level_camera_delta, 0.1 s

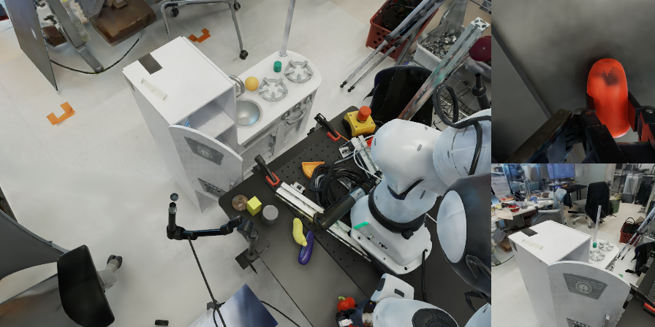R 267 902 42, -8 99 12, -95 -4 -30, 34. Camera 1281, 0 89 46, 100 0 0

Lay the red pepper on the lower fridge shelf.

R492468518501497500466
